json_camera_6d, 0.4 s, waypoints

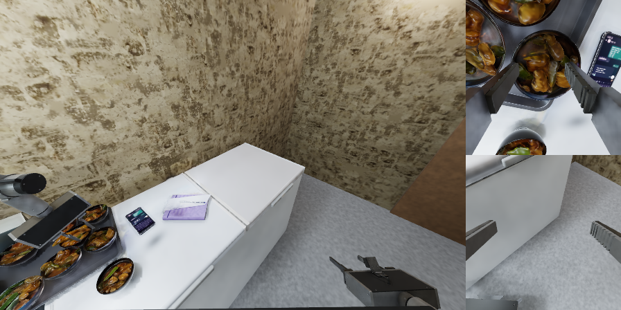R 390 358 516, -2 15 99, 100 -2 3, 92. L -580 306 592, 5 73 68, 40 -64 65, 45. Base. Camera 679, -1 -86 -52
{"right": {"position": [0.390, 0.358, 0.516], "rotation": [-0.027, -0.989, 0.145, 0.999, -0.023, 0.028], "gripper": 0.092}, "left": {"position": [-0.580, 0.306, 0.592], "rotation": [-0.913, -0.246, 0.325, 0.405, -0.638, 0.655], "gripper": 0.045}, "base": [0.000, 0.000, 0.000]}

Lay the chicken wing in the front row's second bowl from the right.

{"right": {"position": [0.390, 0.358, 0.516], "rotation": [-0.026, -0.989, 0.143, 0.999, -0.022, 0.027], "gripper": 0.092}, "left": {"position": [-0.612, 0.303, 0.599], "rotation": [-0.618, -0.488, 0.617, 0.786, -0.411, 0.462], "gripper": 0.045}, "base": [0.000, 0.000, 0.000]}
